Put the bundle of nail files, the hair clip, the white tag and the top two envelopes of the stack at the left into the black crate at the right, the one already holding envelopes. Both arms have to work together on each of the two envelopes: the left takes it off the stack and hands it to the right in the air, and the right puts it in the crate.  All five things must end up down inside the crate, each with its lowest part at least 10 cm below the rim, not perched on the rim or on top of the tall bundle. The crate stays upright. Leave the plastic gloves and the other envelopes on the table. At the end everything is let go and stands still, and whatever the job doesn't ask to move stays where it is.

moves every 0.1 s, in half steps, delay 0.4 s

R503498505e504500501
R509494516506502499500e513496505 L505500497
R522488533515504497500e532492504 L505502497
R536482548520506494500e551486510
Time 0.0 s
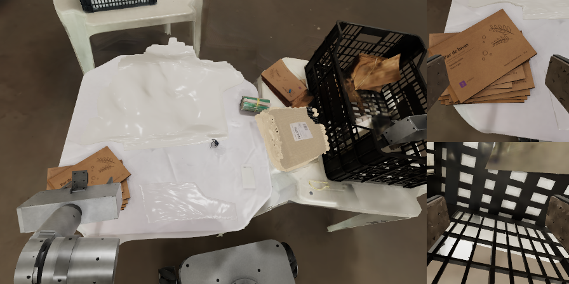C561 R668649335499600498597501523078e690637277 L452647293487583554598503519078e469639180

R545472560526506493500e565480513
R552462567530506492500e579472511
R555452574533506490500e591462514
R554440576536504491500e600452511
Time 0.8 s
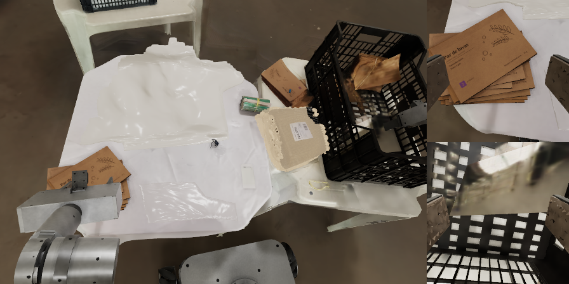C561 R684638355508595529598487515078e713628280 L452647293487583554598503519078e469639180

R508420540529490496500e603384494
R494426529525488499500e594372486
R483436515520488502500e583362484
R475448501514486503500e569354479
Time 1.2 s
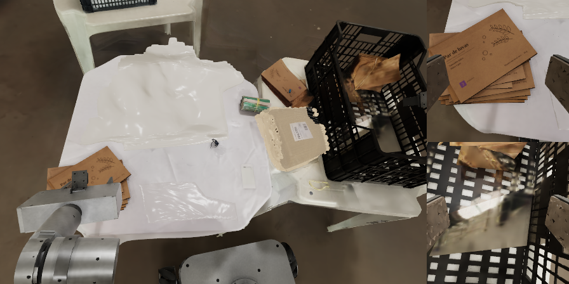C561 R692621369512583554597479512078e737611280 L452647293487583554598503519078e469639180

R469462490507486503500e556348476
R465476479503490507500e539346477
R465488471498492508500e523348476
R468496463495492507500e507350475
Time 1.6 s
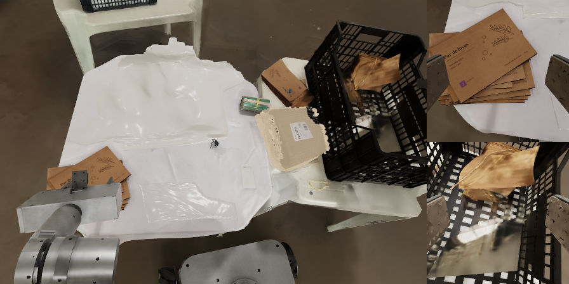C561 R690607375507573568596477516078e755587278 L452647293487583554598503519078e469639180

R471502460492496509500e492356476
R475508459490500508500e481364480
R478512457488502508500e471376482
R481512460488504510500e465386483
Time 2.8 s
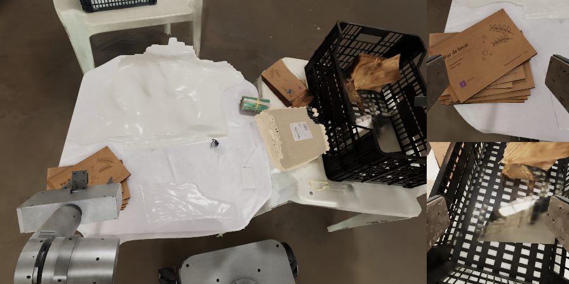C561 R674606353490581557598498521078e751505265 L452647293487583554598503519078e469639180

hold
hold
hold
R480500506500496500500
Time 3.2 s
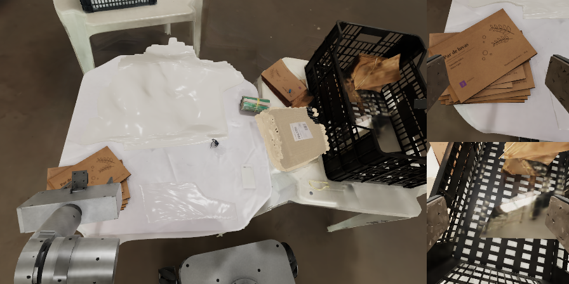C561 R674606352490582556598498520078e748501265 L452647293487583554598503519078e469639180

R463500513500490498500
R437502520499482494500
R420508525498476489500
R402514532496470487500
R387518535497466485500
R383524536497466485500
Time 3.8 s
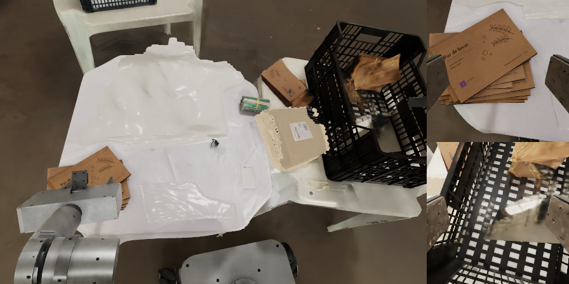C561 R667606354487582556597498525078e743498271 L452647293487583554598503519078e469639180

R383528534497466485500
R385536535496464487500
R385544535496464487500
R390554533499466485500
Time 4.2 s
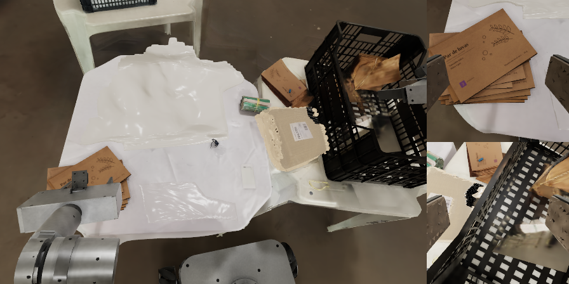C561 R645608361483584551587489547078e719487287 L452647293487583554598503519078e469639180

R392560532499464485500
R399570529496464487500
R403580528496466487500
R409586527496468487500
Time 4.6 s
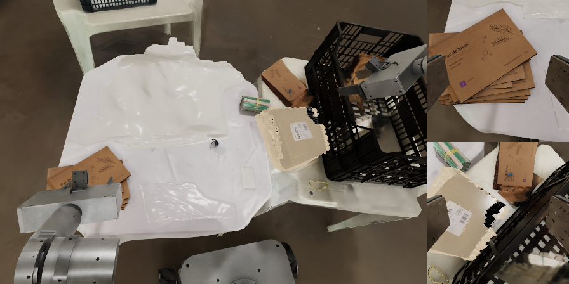C561 R620616370479587544569481570078e696490304 L452647293487583554598503519078e469639180

R411590526496468487500
R422586522496472489500
R429578521498476491500
R441570519500480492500
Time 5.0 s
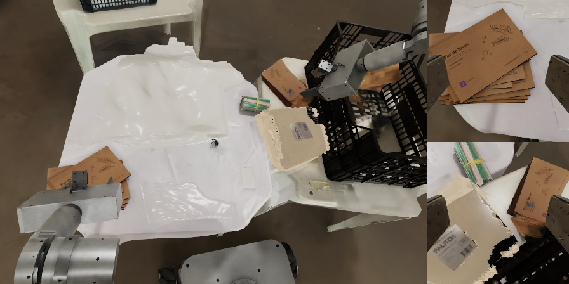C561 R600628376476589538548477585078e680501318 L452647293487583554598503519078e469639180

R450564515497482493500
R461552513497486495500
R471544511499492496500
R482532507
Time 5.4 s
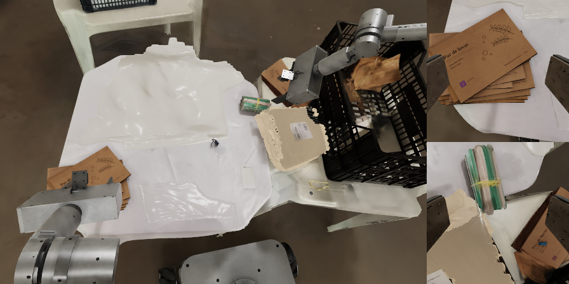C561 R582646382476592531525475593078e666521327 L452647293487583554598503519078e469639180

R491524504
R495512503
hold
hold
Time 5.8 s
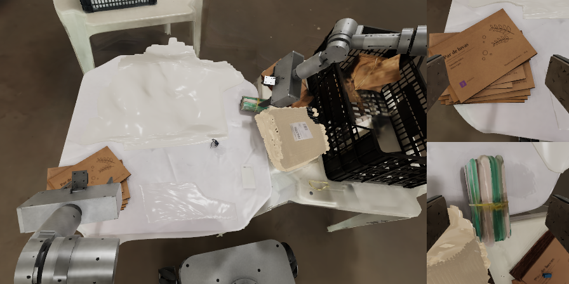C561 R573657385477593528514475596078e657535330 L452647293487583554598503519078e469639180

hold
R489510494500492500500
R480522488500486500500
R478542496500492500500
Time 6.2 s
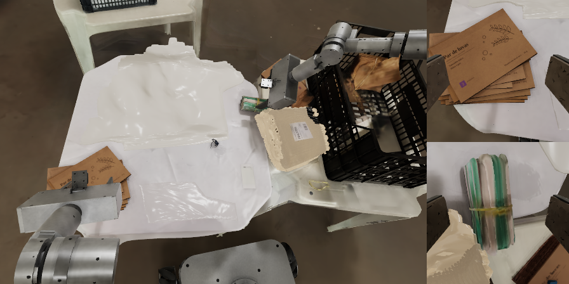C561 R572661385477594527513475596078e656538330 L452647293487583554598503519078e469639180

R478558506500496500500
R484554509
R488546508
R493532505
R495522503
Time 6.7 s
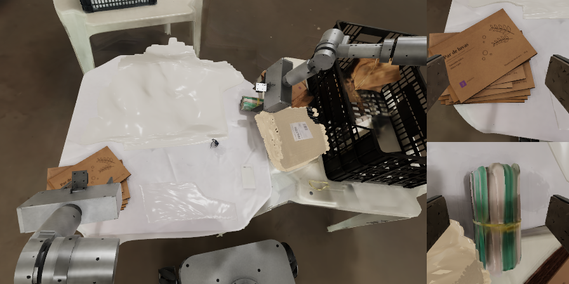C561 R569665384476593526507475597078e654542330 L452647293487583554598503519078e469639180

R498512502500500500460
R498504500500500500460
R498500500500500500478
R500500500500500500486
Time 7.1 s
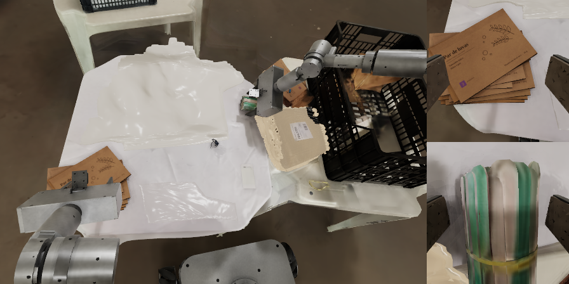C561 R566675386476594526506475597078e650552330 L452647293487583554598503519078e469639180

R500500500500500500486
R500500500500500500486
hold
hold
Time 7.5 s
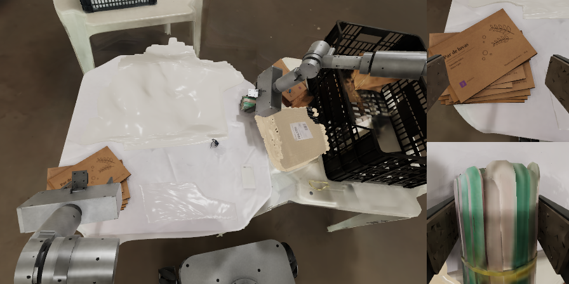C561 R566676387476593526506475597051e649553330 L452647293487583554598503519078e469639180

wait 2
R500480500
R500462500
R504434499500502502490
R510412502500504502490
R522392502500510502490
R533378498498516502490
R547378499498520502490
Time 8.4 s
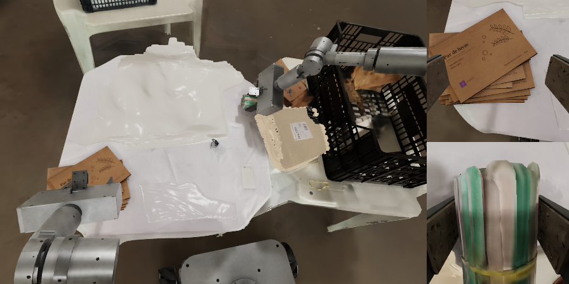C561 R565673386476594526506475597051e650551330 L452647293487583554598503519078e469639180

R557382499499524504490
R568388495497528504490
R574390494497530504490
R589404493497534506490
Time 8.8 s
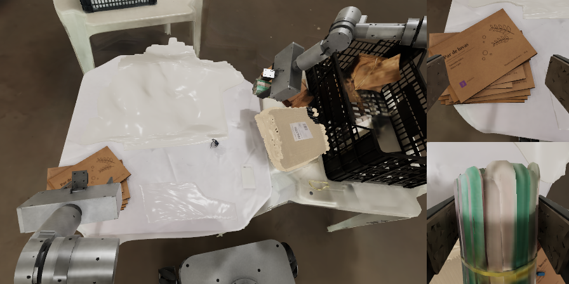C561 R571648385477594526516477596051e659530329 L452647293487583554598503519078e469639180

R600418491497536506490
R612434489497536504490
R616446488497536506490
R621460487495536505490
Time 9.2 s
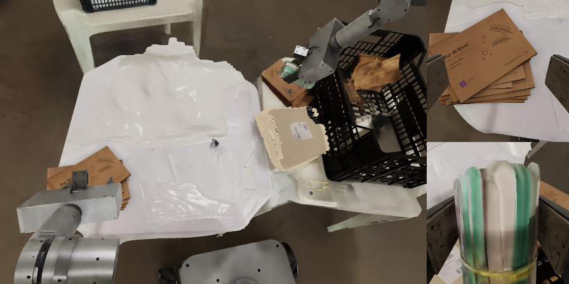C561 R586625384480594529538480590051e672511323 L452647293487583554598503519078e469639180

R623470485495536505490
R627478486497534506490
R627484486497534504490
R627490484495534503490
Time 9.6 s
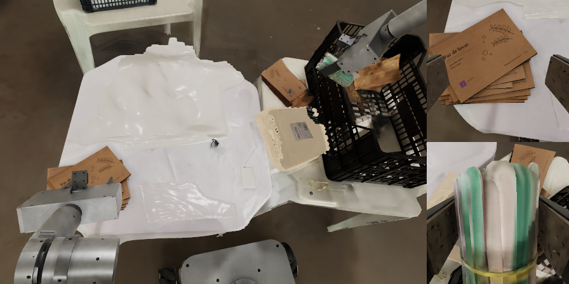C561 R611612381485594531562485577051e690499314 L452647293487583554598503519078e469639180

R627494484495534505490
R627502484497534506490
R625508484497534506490
R625520484497534506490
